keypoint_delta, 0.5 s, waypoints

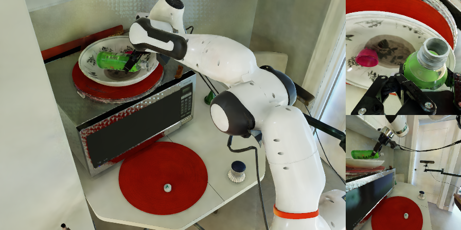R -159 813 1103, -48 85 21, -34 4 -94, 64. Camera 1237, 0 70 71, 100 0 0

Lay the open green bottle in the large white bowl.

R484535516505496489511491576
